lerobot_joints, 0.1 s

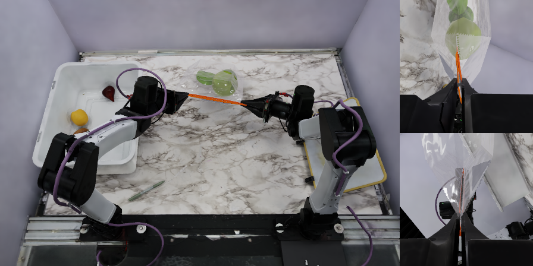R joints 3 108 43 49 -57 106, 383 -124 155, 47 87 -14, -50 13 -85, 4. L joints -23 89 51 9 5 -95, 403 88 176, 77 -41 -49, 48 -12 87, 7. Camera -195 16 970, 50 2 -87, 0 -100 -2
{"right_j1.pos": 2.9, "right_j2.pos": 108.0, "right_j3.pos": 42.6, "right_j4.pos": 49.5, "right_j5.pos": -57.5, "right_j6.pos": 105.6, "right_grip.pos": 5, "left_j1.pos": -22.7, "left_j2.pos": 89.3, "left_j3.pos": 50.9, "left_j4.pos": 9.4, "left_j5.pos": 5.2, "left_j6.pos": -94.8, "left_grip.pos": 7}

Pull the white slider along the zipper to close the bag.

{"right_j1.pos": 4.6, "right_j2.pos": 108.7, "right_j3.pos": 43.5, "right_j4.pos": 49.8, "right_j5.pos": -55.8, "right_j6.pos": 105.8, "right_grip.pos": 0, "left_j1.pos": -29.3, "left_j2.pos": 90.6, "left_j3.pos": 52.8, "left_j4.pos": 8.4, "left_j5.pos": -0.8, "left_j6.pos": -97.8, "left_grip.pos": 0}
